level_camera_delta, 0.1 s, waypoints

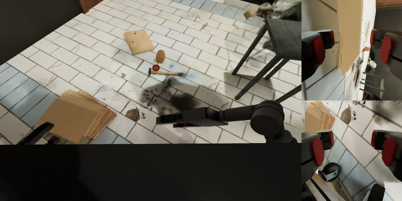R 91 738 291, -61 76 21, 79 61 8, 106. L -574 817 261, 31 38 87, 17 -92 35, 106. Base. Camera 929, 0 86 51, 100 0 0

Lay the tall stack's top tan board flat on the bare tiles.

R500499500500501500500 L511497526500500501500 B500500500
